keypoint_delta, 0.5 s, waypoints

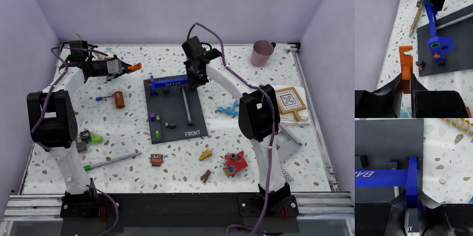R 68 868 630, -9 88 46, 99 1 16, 12. L -182 789 649, 92 26 31, 14 50 -86, 12. Camera 949, 0 88 48, 100 0 0

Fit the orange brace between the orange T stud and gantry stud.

R499496508505502495497502494 L500500500498494510502506490
